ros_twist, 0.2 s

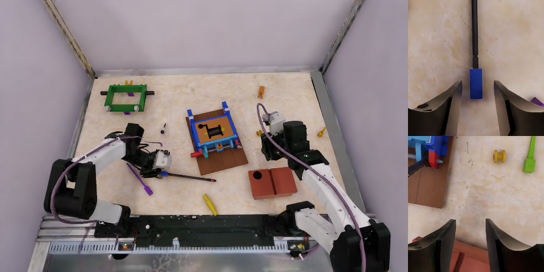R 260 -230 116, 67 30 -68, 41 -91 0, 36. L 199 174 38, -10 -68 -72, -99 15 -1, 39. Camera -159 -17 945, 49 3 -87, 0 -100 -3

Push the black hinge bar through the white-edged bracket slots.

right_twist: {linear: {x: 0.000, y: 0.000, z: 0.000}, angular: {x: 0.00, y: 0.00, z: 0.00}}
right_gripper: {position: 0.036}
left_twist: {linear: {x: -0.007, y: -0.007, z: -0.024}, angular: {x: 0.00, y: 0.00, z: 0.00}}
left_gripper: {position: 0.040}
